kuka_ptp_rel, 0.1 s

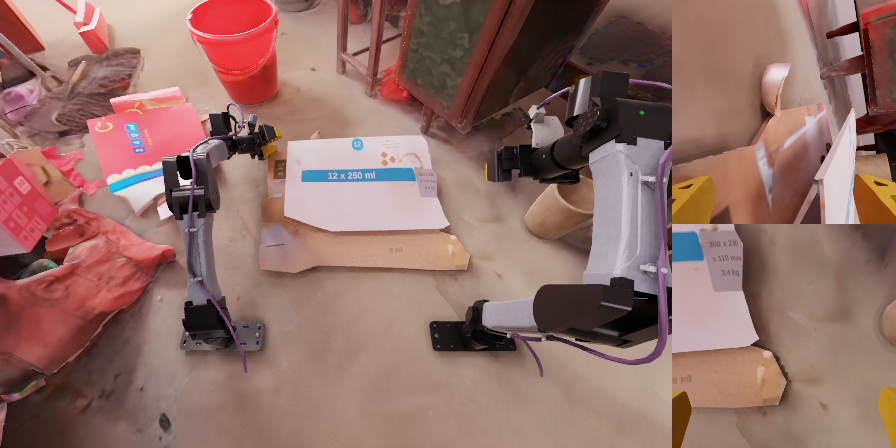R joints -13 78 97 -84 -5 -10, 276 -357 297, 44 0 -90, -2 -100 -1, 93. L joints 7 148 116 -9 64 -34, 607 231 76, 43 -85 -29, -15 -39 91, 67. Camera -125 19 770, 51 1 -86, 1 -100 -1

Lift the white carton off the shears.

L: PTP_REL {A1 -0.19, A2 0.49, A3 0.50, A4 0.06, A5 0.59, A6 0.32}
L: GRIP(68.0)
